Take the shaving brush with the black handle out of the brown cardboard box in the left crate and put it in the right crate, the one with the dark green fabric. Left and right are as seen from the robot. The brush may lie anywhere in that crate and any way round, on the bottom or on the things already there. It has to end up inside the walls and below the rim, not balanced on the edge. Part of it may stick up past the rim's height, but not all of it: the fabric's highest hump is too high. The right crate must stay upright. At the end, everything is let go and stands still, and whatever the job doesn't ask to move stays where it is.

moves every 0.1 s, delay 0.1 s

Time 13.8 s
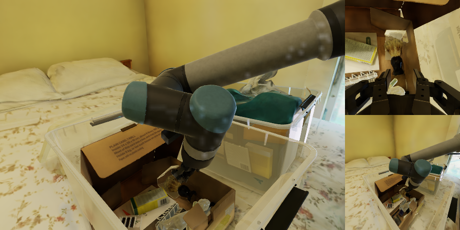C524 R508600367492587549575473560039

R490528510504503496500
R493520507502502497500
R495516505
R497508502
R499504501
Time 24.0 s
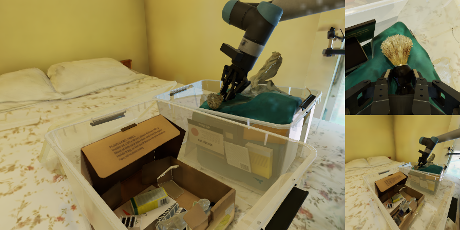C524 R546566434465593512468477592034

R501502500
R500503500
hold
R500502499
R500500500
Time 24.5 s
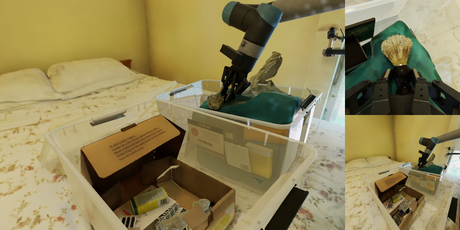C524 R546567434465593512468477592034

hold
R500498501
hold
hold
R499499500500500500520
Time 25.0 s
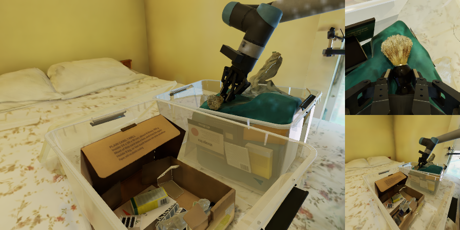C524 R546567434465593511468477592034

R499499500500500500520
R500499500500500500520
R500499499500500500515
hold
hold
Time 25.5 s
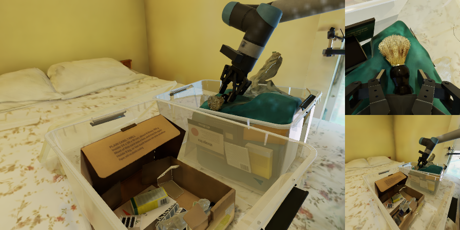C524 R546567435465593511468477592054

hold
hold
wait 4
R501491499
R503482497
R505466494500500500516
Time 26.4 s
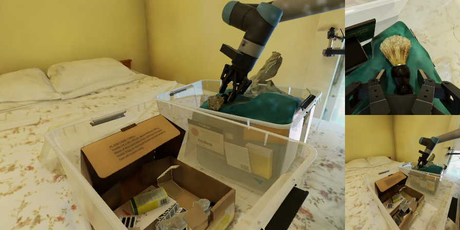C524 R546566434465593511468477592054

R507457492500500500516
R508453492501500500526
R508456493501500500515
R506466495501500501515
R504475497500500501506
